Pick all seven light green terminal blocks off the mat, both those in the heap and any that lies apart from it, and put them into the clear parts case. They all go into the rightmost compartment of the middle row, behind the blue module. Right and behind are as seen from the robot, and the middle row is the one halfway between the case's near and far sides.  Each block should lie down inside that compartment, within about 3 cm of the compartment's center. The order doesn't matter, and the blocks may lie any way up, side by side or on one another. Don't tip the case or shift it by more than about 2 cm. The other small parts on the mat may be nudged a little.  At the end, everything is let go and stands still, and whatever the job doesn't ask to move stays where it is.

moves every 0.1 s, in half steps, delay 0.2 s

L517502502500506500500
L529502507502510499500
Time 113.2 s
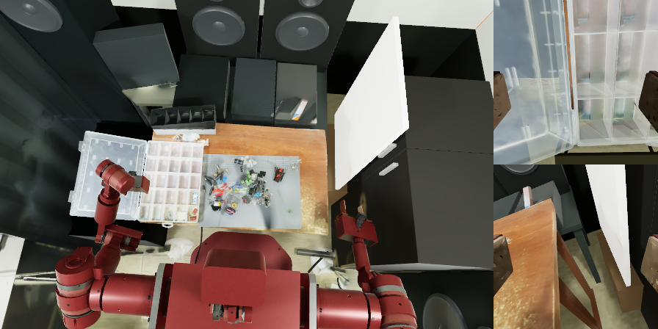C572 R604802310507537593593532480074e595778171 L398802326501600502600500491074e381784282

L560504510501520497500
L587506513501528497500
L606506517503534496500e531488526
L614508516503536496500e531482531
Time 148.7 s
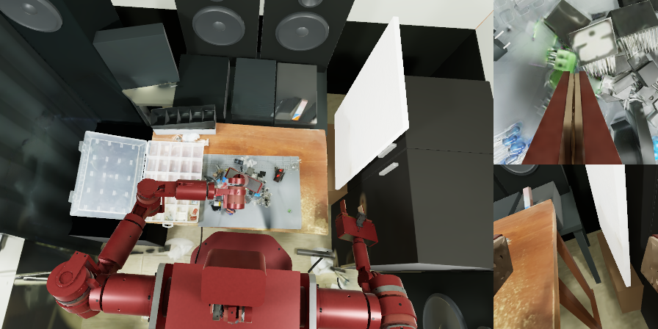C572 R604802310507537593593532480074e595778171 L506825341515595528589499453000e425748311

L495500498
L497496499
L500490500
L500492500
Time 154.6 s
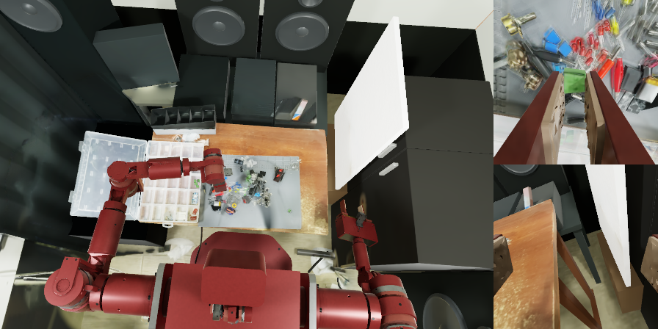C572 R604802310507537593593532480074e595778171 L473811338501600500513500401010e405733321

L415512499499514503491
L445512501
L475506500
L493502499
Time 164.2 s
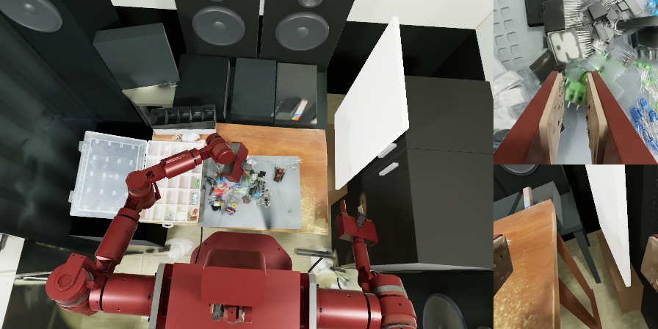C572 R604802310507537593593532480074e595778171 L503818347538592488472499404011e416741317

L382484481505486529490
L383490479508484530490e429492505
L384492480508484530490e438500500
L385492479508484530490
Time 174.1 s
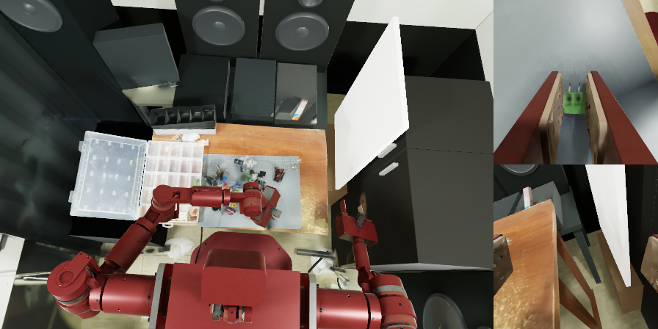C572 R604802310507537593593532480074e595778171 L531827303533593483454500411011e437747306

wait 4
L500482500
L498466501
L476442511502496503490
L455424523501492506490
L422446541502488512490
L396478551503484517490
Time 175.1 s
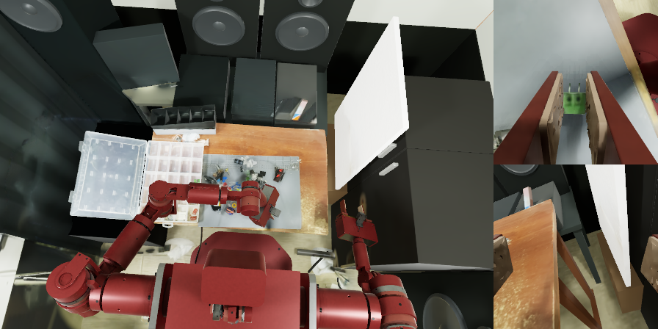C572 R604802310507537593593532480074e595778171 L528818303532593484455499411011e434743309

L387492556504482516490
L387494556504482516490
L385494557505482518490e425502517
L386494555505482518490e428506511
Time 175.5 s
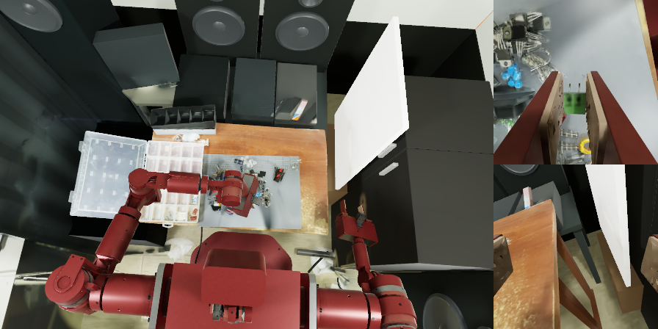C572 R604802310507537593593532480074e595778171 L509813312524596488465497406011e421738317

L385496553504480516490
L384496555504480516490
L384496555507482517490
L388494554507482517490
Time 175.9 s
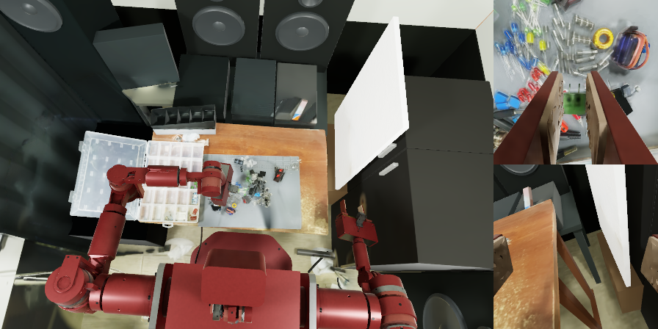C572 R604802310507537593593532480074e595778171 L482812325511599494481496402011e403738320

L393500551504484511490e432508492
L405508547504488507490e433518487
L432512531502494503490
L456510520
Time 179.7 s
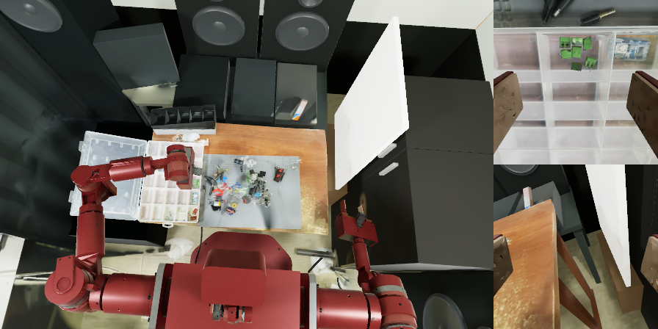C572 R604802310507537593593532480074e595778171 L449804339500600500495500400060e381735319

hold
hold
hold
hold
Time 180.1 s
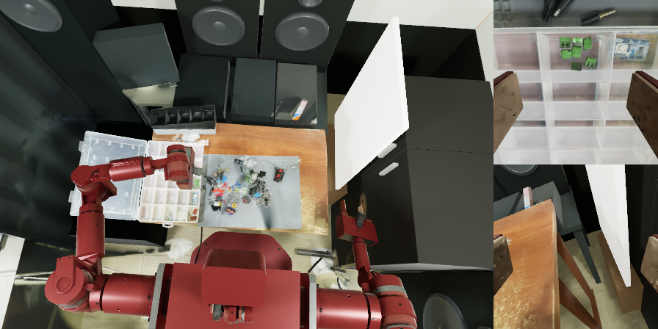C572 R604802310507537593593532480074e595778171 L449804339500600500495500400060e381735319

done
